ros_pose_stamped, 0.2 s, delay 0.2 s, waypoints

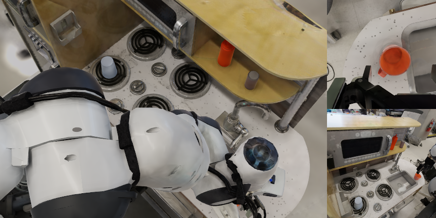R 535 -293 86, -1 2 -100, 17 99 2, 87. Camera 229 -361 1155, 29 32 -90, 74 -67 0
pose: {position: {x: 0.5351, y: -0.2930, z: 0.0859}, orientation: {x: -0.084, y: -0.996, z: -0.009, w: 0.004}}
gripper: {position: 0.0870}

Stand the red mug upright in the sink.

pose: {position: {x: 0.5414, y: -0.2953, z: 0.0826}, orientation: {x: -0.078, y: -0.997, z: -0.004, w: 0.004}}
gripper: {position: 0.0867}
